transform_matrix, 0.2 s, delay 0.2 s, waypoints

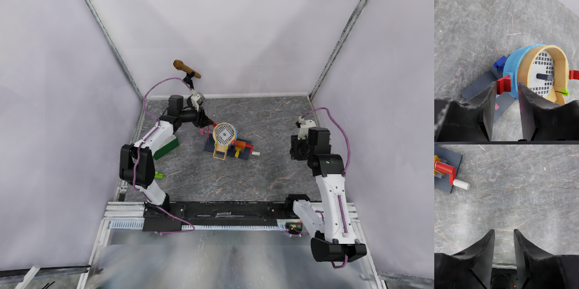R 213 -296 238, 71 5 -70, 8 -100 1, 26. L 399 80 217, 38 -85 -36, -81 -50 31, 27. Camera -173 0 971, 50 5 -87, 1 -100 -5
right matrix: 0.698 0.077 0.712 0.213 0.064 -0.997 0.046 -0.296 0.713 0.013 -0.701 0.238; gripper: 0.026
left matrix: 0.446 -0.810 0.382 0.399 -0.176 -0.497 -0.849 0.080 0.878 0.312 -0.364 0.217; gripper: 0.027

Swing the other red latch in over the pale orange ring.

right matrix: 0.697 0.080 0.713 0.212 0.066 -0.997 0.047 -0.296 0.714 0.014 -0.700 0.238; gripper: 0.027
left matrix: 0.356 -0.775 0.523 0.384 -0.240 -0.616 -0.750 0.074 0.903 0.141 -0.405 0.219
